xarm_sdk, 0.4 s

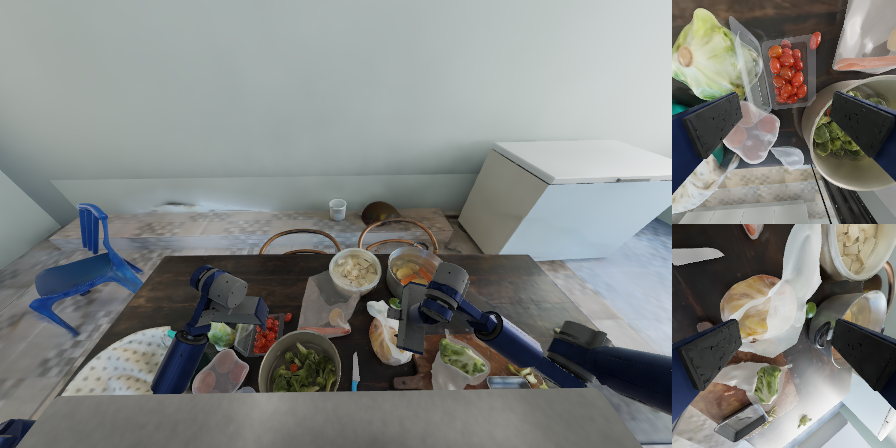R 427 -205 210, 39 -7 -92, 88 -25 39, 86. L 426 259 185, 14 -1 -99, -7 -100 0, 86. Base. Camera 115 -2 858, 76 -1 -65, -1 -100 0
right.set_servo_cartesian([427.4, -205.2, 209.6, 156.7, -2.1, 74.9])
right.set_gripper_position(848)
left.set_servo_cartesian([426.3, 258.7, 185.4, -179.8, -7.9, -4.2])
left.set_gripper_position(850)
base.move(0.0, 0.0, 0.0)

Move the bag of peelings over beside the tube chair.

right.set_servo_cartesian([441.1, -205.5, 183.6, 156.5, -1.9, 73.3])
right.set_gripper_position(850)
left.set_servo_cartesian([426.2, 258.9, 185.4, -179.7, -8.0, -4.1])
